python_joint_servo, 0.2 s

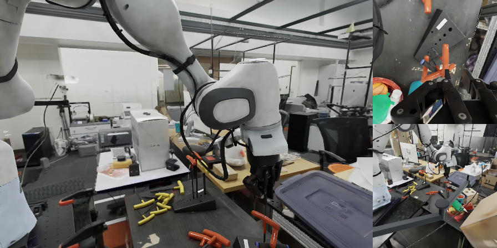R joints -47 32 15 -111 -4 153 58, 575 -345 281, 21 -1 -98, 98 -2 21, 25. Camera 162 -579 570, 56 81 -20, 82 -57 -2
arm.servo_j([-0.814, 0.553, 0.257, -1.941, -0.063, 2.678, 1.009])
arm.gripper.move(0.025)

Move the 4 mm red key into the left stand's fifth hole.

arm.servo_j([-0.817, 0.558, 0.260, -1.937, -0.061, 2.671, 1.009])
